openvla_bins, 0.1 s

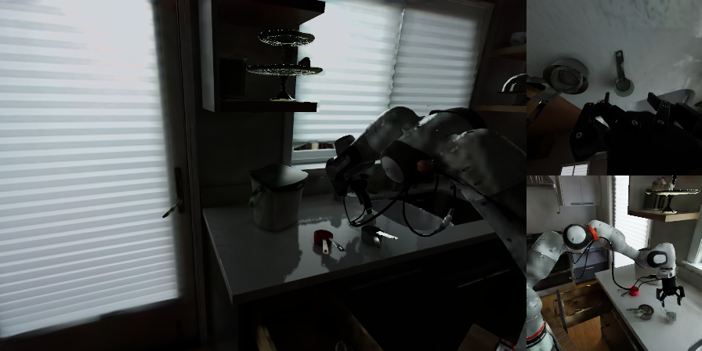R 456 146 1130, 39 86 32, 3 -36 93, 86. Camera 537, 2 -96 -29

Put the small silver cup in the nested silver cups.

128 128 128 128 128 128 247
